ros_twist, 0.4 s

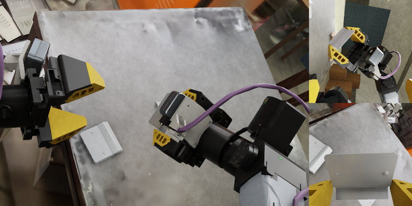R 223 -340 135, 71 31 -64, 68 -54 49, 59. L 224 -175 191, 4 -100 -1, 17 0 99, 91. Camera -5 1 714, 36 -45 -82, -18 -89 41

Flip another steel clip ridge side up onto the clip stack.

right_twist: {linear: {x: -0.012, y: 0.140, z: 0.056}, angular: {x: -0.39, y: -1.04, z: 0.87}}
right_gripper: {position: 0.053}
left_twist: {linear: {x: 0.000, y: 0.000, z: 0.000}, angular: {x: 0.00, y: 0.00, z: 0.00}}
left_gripper: {position: 0.092}
